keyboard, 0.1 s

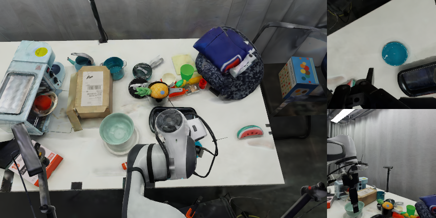R 85 873 270, 20 98 7, -89 15 42, 88. Camera 1136, 0 89 45, 100 0 0

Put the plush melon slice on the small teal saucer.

> d12 f5 w6 e2
